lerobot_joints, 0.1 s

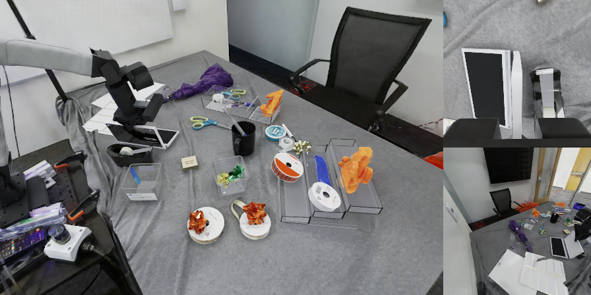R joints -6 114 89 -57 -9 45, 380 16 129, 15 14 -98, -76 -62 -21, 8. Camera 269 -727 623, 40 63 -67, 81 -58 -6
{"j1.pos": -6.1, "j2.pos": 113.7, "j3.pos": 88.8, "j4.pos": -57.1, "j5.pos": -8.8, "j6.pos": 45.0, "grip.pos": 11}

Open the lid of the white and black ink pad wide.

{"j1.pos": -7.4, "j2.pos": 108.7, "j3.pos": 77.7, "j4.pos": -40.7, "j5.pos": -18.0, "j6.pos": 48.6, "grip.pos": 2}
